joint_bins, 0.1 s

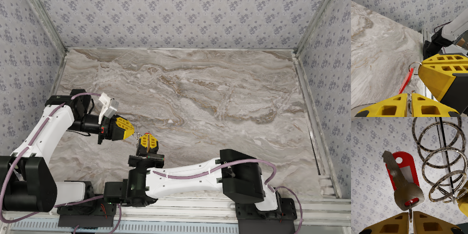R joints 91 117 93 -66 85 -73, 162 84 229, 100 1 -8, 1 96 27, 3. L joints -2 74 53 -75 76 72, 182 137 233, -4 -97 -25, -91 -7 41, 1. Camera -163 -17 925, 50 3 -87, 3 -100 -1

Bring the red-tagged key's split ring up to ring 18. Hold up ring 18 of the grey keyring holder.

128 128 128 128 128 128 0 128 128 128 128 128 128 0
